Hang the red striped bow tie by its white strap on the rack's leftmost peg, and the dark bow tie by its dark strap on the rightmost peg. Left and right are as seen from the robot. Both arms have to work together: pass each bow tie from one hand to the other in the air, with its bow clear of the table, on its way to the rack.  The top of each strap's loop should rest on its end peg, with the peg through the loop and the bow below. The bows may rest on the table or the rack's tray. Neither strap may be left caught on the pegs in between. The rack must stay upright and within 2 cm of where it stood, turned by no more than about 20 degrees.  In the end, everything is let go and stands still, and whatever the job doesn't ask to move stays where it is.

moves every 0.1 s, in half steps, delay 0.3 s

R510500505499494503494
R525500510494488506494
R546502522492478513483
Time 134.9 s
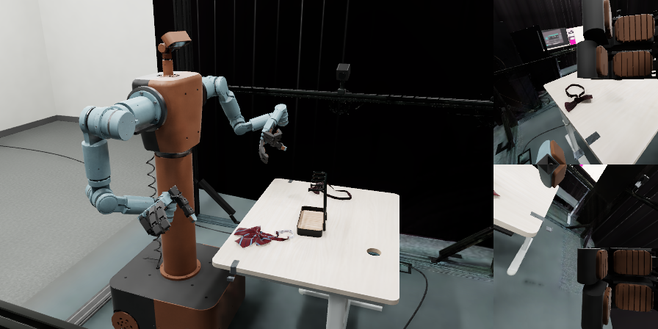C519 R449650533572565473536499593145e379644565 L542648725587539470467503406147e491632774

R567502531490468519485e493500498
R587504541485456524473e495500485
R599508549484450531476
R609506554482446532469
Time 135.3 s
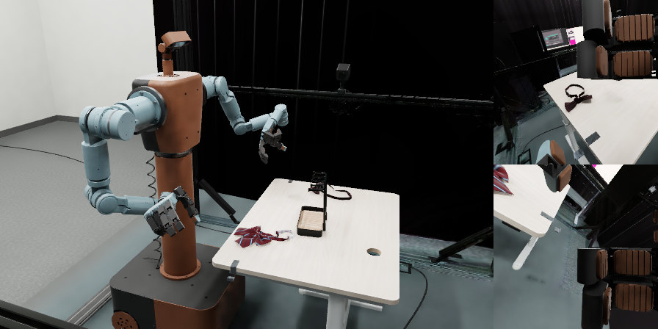C519 R456651536569570480524504597123e380644563 L542648725587539470466503406147e491632774

R612506555481444530476
R611508553483446530473
R608508552483448530481
R605512549484452527482
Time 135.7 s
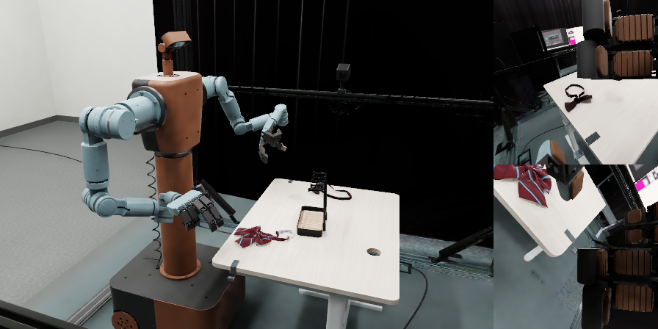C519 R477654547555583496484515598071e381644557 L542648725587539470466503406147e491632774

R600518547487458524490
R597524544489464521495
R593528541488468519500
R592532541489470517500
